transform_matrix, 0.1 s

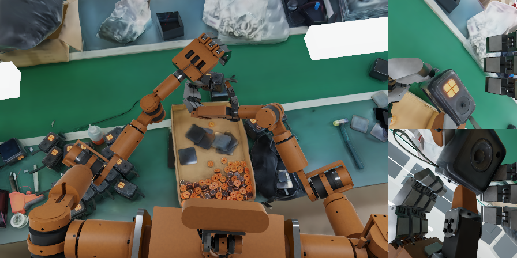R 654 -5 200, 96 -16 24, -7 -94 -34, 67, tips -129 -42 141, -182 -132 127, -145 -151 129, -119 -175 118. L 661 19 251, 4 -4 -100, 100 6 4, 78, tips -134 52 134, -172 141 127, -145 168 126, -120 193 114. Camera -46 55 1355, 39 2 -92, 6 -100 1
right matrix: -0.279 -0.070 0.958 0.654 -0.306 -0.939 -0.158 -0.005 0.910 -0.338 0.240 0.200; gripper: 0.067; thumb: -0.129 -0.042 0.141; index: -0.182 -0.132 0.127; middle: -0.145 -0.151 0.129; ring: -0.119 -0.175 0.118
left matrix: -0.060 0.997 0.044 0.661 0.997 0.062 -0.038 0.019 -0.041 0.042 -0.998 0.251; gripper: 0.078; thumb: -0.134 0.052 0.134; index: -0.172 0.141 0.127; middle: -0.145 0.168 0.126; ring: -0.120 0.193 0.114

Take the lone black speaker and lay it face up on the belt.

right matrix: -0.279 -0.069 0.958 0.654 -0.307 -0.939 -0.157 -0.005 0.910 -0.338 0.241 0.200; gripper: 0.065
left matrix: -0.064 0.997 0.050 0.661 0.997 0.066 -0.033 0.020 -0.036 0.047 -0.998 0.256; gripper: 0.077; thumb: -0.134 0.053 0.134; index: -0.171 0.141 0.127; middle: -0.146 0.168 0.126; ring: -0.120 0.194 0.114
